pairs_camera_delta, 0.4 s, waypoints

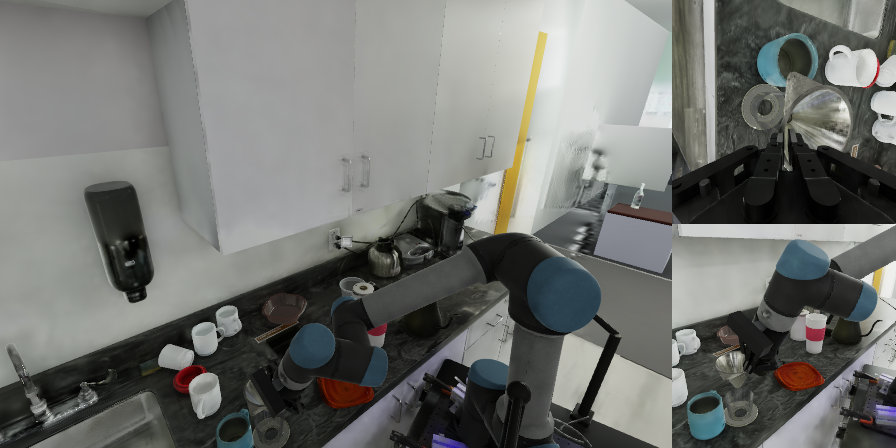R -139 415 789, -35 68 64, -62 -68 39, 4. Camera 852, 0 -93 -37

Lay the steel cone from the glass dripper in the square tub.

position x=-15 y=-44 z=+83 rotation rx=-3.5 ry=+16.3 rz=+18.9 grip=-4
